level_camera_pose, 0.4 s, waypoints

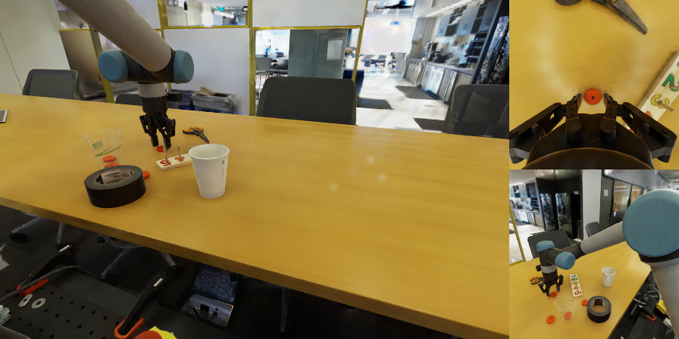R -314 297 799, 0 100 0, 89 0 -46, 47. Camera 324, 0 44 90, 100 0 0
R422574450500600500589500454047

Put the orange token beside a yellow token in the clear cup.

R422576450500600500589500454043
